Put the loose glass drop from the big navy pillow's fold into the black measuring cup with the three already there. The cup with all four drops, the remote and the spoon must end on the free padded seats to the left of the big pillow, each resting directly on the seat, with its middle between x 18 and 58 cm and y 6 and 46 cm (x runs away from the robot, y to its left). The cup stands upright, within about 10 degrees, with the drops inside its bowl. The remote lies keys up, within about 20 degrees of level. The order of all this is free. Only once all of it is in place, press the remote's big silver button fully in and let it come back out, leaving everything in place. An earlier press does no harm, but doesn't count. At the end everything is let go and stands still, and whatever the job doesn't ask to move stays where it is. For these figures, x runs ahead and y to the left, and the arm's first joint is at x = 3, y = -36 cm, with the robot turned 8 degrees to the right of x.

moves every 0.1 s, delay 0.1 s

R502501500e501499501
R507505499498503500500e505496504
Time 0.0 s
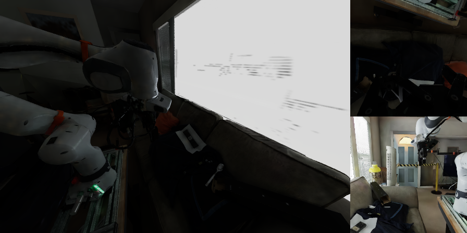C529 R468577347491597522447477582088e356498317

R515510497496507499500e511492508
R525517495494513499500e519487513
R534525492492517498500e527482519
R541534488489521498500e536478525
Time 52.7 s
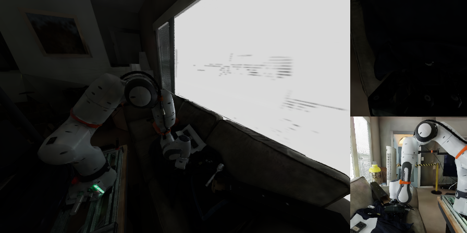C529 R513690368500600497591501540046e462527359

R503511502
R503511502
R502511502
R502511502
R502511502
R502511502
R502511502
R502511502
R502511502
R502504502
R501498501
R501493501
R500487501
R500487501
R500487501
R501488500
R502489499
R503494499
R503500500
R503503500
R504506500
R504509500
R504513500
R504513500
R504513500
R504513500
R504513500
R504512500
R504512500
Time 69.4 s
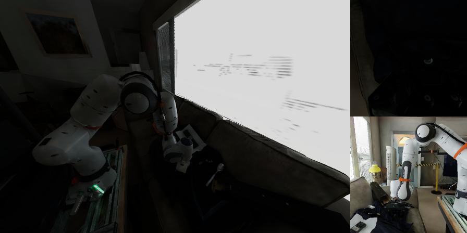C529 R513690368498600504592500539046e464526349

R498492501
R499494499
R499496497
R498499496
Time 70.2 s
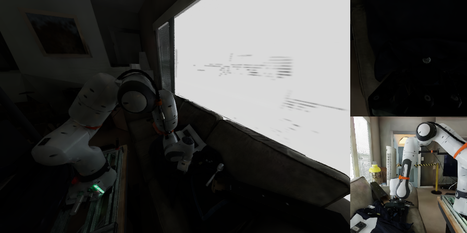C529 R513688368497600505591501541046e463525348

R498501500
hold
hold
hold
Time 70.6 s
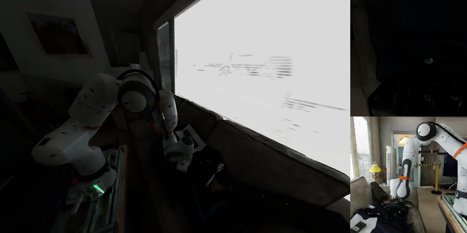C529 R513688368496600505591501541046e463525350

hold
R502500500493500496500
R503499500487500492500
R503499501487501492500
R502498504491501494500
R502498503496501496500
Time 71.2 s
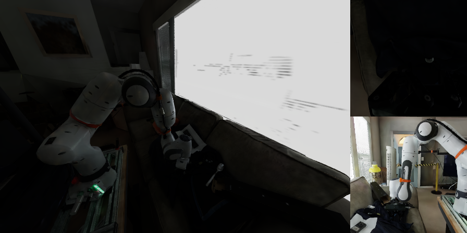C529 R512688369500600495591502542046e461525358

R504499495498502497500
R505503493499502497500
R505507495499502498500
R503511498
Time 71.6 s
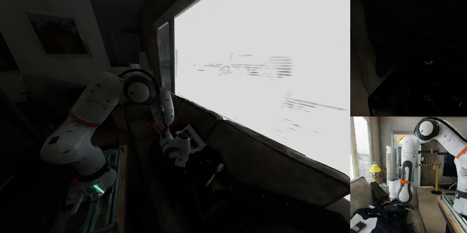C529 R513688368502600494591501541046e460525361

R503514501
R504517501
R505518502
R507516502
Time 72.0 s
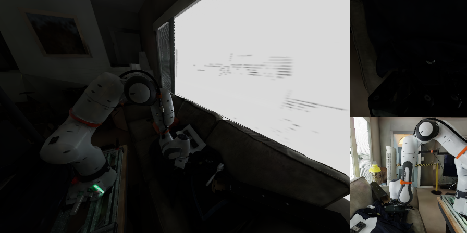C529 R512690367502600494591501541046e460526361

R508513503
R507511503
R507511503
R506511503
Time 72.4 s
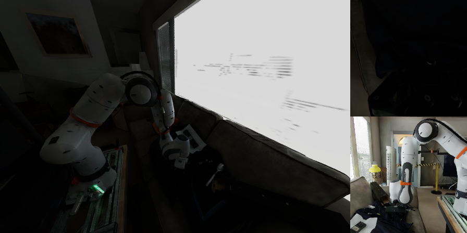C529 R512691367502600494591501541046e461527362

R505510503
R503504502
R502498502
R501492502
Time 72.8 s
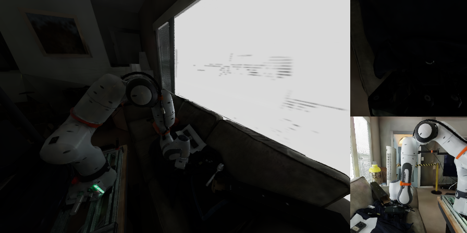C529 R513691367503600494592500540046e461527362

R500487502
R500486502
R500486502
R500486502
R500486502
R500491502
R501496502
R501500502
R501503502
R501507502
R502510502
R502510502
R502510502
R502510502
R502510502
R501510502
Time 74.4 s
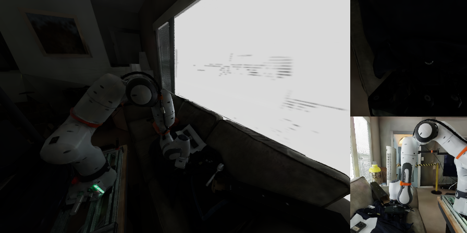C529 R514691368503600493592500540046e461527362

R501510502
R500503501
R500497501
R499492501
R499487501
R499487501507500503500
R499488501513500507500
R499488501513499507500
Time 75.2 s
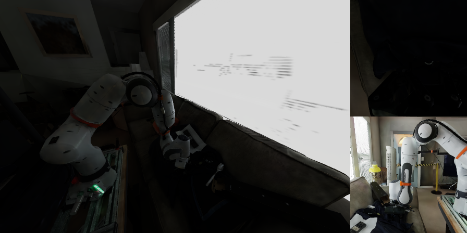C529 R513691368502600495592500540046e462527360

R500488500510498505500
R501488500505498503500
R500489501502498501500
R499489502501497501500
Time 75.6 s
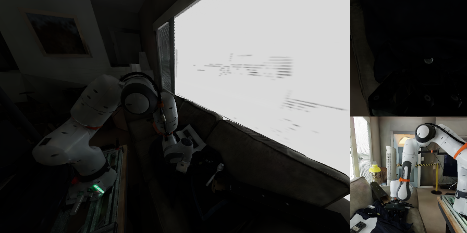C529 R514690367498600504592500538046e464527349

R499490502501497501500
R499490502
R499491501
R499494500
